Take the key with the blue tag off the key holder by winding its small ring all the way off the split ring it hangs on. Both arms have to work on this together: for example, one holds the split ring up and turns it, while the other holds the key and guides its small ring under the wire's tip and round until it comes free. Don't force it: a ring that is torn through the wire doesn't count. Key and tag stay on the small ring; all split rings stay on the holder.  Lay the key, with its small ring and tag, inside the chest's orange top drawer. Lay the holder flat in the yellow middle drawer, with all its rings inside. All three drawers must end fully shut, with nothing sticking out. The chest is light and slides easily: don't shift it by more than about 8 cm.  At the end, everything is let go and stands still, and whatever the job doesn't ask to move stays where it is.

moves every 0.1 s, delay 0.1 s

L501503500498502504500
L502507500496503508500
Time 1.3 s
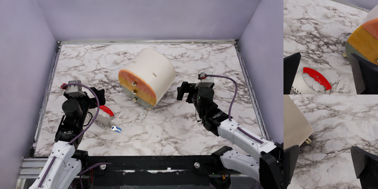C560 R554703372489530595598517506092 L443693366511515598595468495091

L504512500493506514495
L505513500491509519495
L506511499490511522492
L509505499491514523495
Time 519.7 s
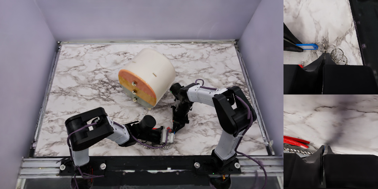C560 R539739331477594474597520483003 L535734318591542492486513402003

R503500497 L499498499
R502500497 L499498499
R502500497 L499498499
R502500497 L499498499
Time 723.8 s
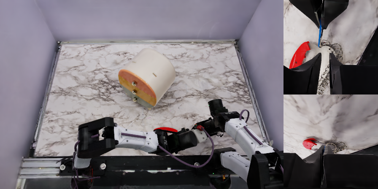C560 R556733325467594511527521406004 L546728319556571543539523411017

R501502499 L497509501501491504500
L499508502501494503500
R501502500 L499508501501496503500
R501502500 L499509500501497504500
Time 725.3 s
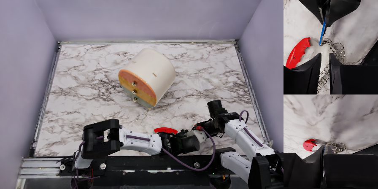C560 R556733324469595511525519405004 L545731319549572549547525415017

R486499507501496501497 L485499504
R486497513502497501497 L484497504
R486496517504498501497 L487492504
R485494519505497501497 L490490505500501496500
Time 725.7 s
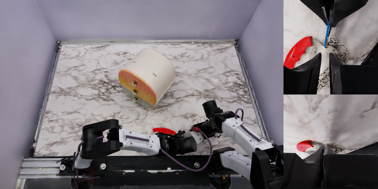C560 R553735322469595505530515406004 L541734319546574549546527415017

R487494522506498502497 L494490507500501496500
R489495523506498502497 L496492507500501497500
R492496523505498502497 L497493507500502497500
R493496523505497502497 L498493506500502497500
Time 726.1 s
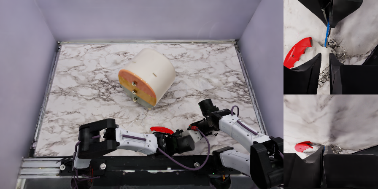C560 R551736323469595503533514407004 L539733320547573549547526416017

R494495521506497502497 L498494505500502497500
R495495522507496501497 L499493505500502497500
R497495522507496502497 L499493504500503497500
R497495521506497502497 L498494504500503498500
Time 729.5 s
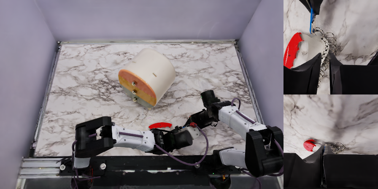C560 R552733334468594510536522409004 L539730323549572548547525415017

R502502488497499500497 L503501506
R501502488497499500497 L502501505
R501502488497499500497 L503501505
R501503489497499500497 L502502504
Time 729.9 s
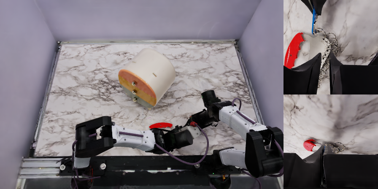C560 R552733334468594510536522409004 L540730323549572549547525415017

R501504490 L500503503
R501503493 L499503501
R500502497
hold
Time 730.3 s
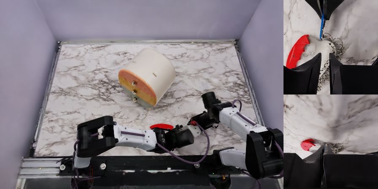C560 R553733331468594507537519409004 L540731324548573549549525416017

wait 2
R498500501 L498499500
R497500501 L496499500
R493500501 L493499499
R490500501 L489500499
R488501500 L488500499
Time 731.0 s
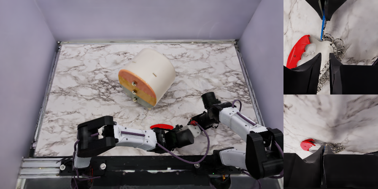C560 R552733331468594506537519409004 L540731324548573550549525416017

R488501502 L487499499
R492503505501501500497 L492494500
R495505507 L495491500501500497500
R498507509501495500497 L497490500501500496500
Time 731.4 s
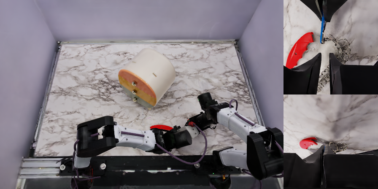C560 R549733330467594505538519410004 L537733324545574549548526416017

R499508510501490499497 L497491500501500497500
R498506512501483500497 L497492499501501497500
R497501517503478500497 L498492500501501497500
R495498520505474500497 L499492500501501497500
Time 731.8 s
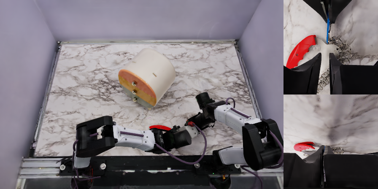C560 R549736329467594499547515413004 L536732324546574550549526417017

R494497517505472500497 L502493500501501497500
R493497513504471501497 L502497500
R493497510502470501497
R491497507501469501497 L499502500
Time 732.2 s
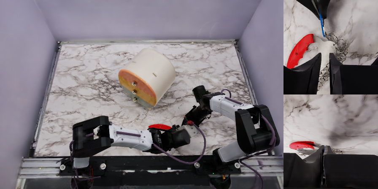C560 R548736335467594494566518427004 L536730324548572550550525417017

R490497506501469500497 L499502500
R490497504501469500497 L499502500
R491497504501470500497
R492497503500471500497
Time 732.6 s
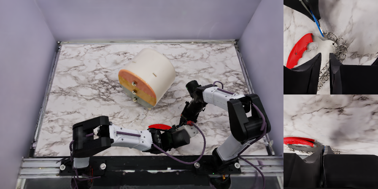C560 R546736337469594486584520449004 L536730324548572550549525417017

R492497503500471499497
R494498501500478499497
R495498501500481499497
R497498501500484498497
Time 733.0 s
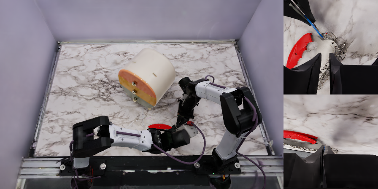C560 R543735337472594479593521471004 L536730324548572550549525417017

R498497503500488498497
R498498503500492497497
R501498501500495497497
R501499501500497497497
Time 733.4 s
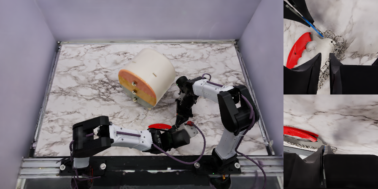C560 R542735338473593476595522480004 L536730324548572550549525417017

R500500502500497497497
R500500502500497497497
R500500503500498497497
R500500502500498497497
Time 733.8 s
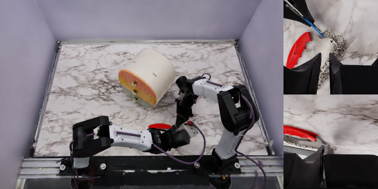C560 R542735338474594476596521481004 L536730324548572550549525417017

hold
hold
hold
hold
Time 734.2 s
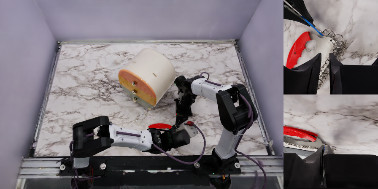C560 R542735338477594475597519483004 L536730324548572550549525417017

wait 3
R498500500500502501497
R497499500500504501497
R498499499501510501497
R499499499501516501497
R502499497501522501497
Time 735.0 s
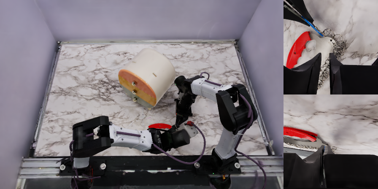C560 R542735338477594475596518480004 L536730324548572550549525417017

R505497498502527502497
R506496500503530502497
R506496501503532503497
R504497500502532503497 L502501500
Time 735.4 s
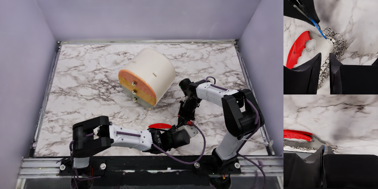C560 R544735335474595480590516460004 L536730324548572550549525417017

R504498499502532503497 L503501500
R504499500502532503497 L505501501
R504499500503532504497 L507501502
R503499500503532504497 L510500503
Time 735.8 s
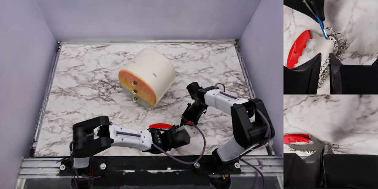C560 R547735334471595489576516437004 L536731324548572550549525417017

R503499499503531504497 L512499504
R501499502502524503497 L513496504
R502499502502524503497 L512495503500500498500
R503500502502525502497 L512496503
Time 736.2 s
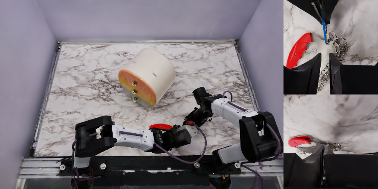C560 R548734331469595497559517421004 L537732325547572550549526417017

R504502500502522502497 L511496502
R504501500502522502497 L512496503501501498500
R504502502502523501497 L512496502
R504503502502518501497 L511495502
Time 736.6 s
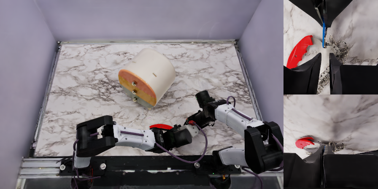C560 R549734330468595503544517412004 L538732325547572550549526417017

R503503504502513501497 L511495502
R502503506502509501497 L511494502
R502504505502506501497 L511494502
R502504504502505501497 L511494502
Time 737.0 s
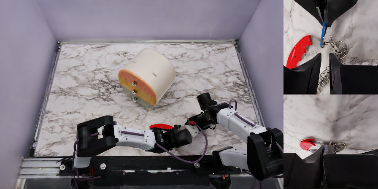C560 R549733330469595506535517408004 L538732325547572550549526417017

R502504504502504501497 L509495502
R501503503502503501497 L505497501
R501500504502502501497
R500499502
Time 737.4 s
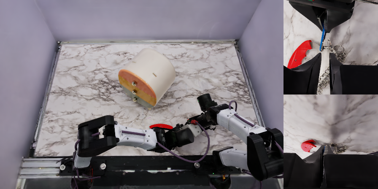C560 R550734330469595507532518407004 L541730326549571551549525417017

hold
hold
hold
hold
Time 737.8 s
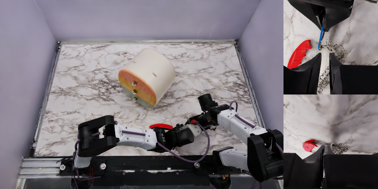C560 R550734331468594509531519407004 L541731326549571551549526417017

R501500500
R502500500
R503500501
R503500501
R502500500
R502500499
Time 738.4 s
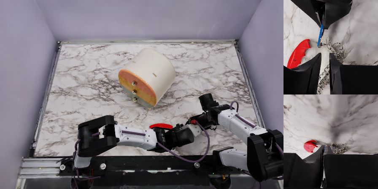C560 R551734332468594510529519406004 L541731326549571551549526417017

hold
R501500499
hold
hold
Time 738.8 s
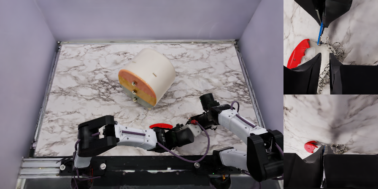C560 R551734332469594510529520406004 L541731326549571550549526417017

hold
R499500498
hold
hold
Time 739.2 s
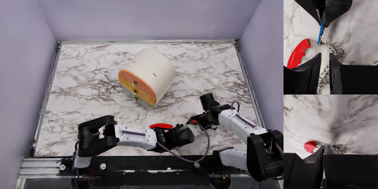C560 R551734332469594510530520407004 L541731326549571550549525417017

hold
hold
hold
hold
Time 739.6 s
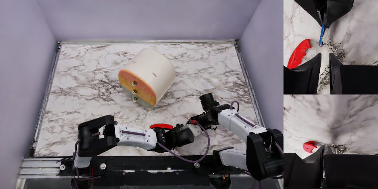C560 R551735331468594509531519407004 L541731326549571550549525417017

R500498502 L500501500500498497500
R500498502 L501501500501497494500
R500499501 L501502499502495490500
R500499502 L499505499502492488500
L498504499503490486500
L500499500504489484500
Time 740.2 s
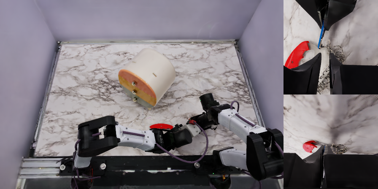C560 R551735332468594509531519407004 L541732326552567552553523418017

L503497498504489482500
L503496497504489481500
L503495498504490483500
L501496499503490485500
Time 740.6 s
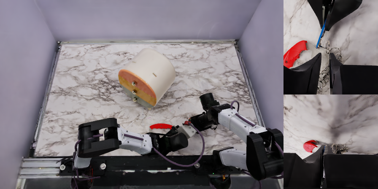C560 R551734332468594509531519407004 L542733326557558558562517423017

L500496500502492489500
L498499499502494493500
L495502498501496497500
L494504497501497499500
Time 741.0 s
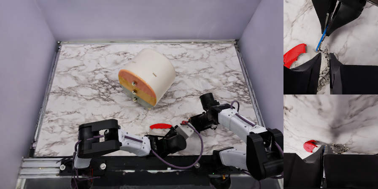C560 R551734332468594509531519407004 L543731326559551562567512427017

L494505497
L493506497
L493505498
L495504499
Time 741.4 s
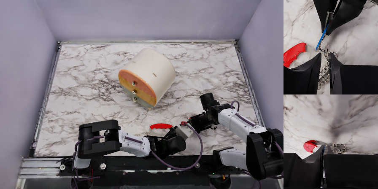C560 R551734332468594509531519407004 L542731326559550563568512428017

L498502500
hold
hold
hold
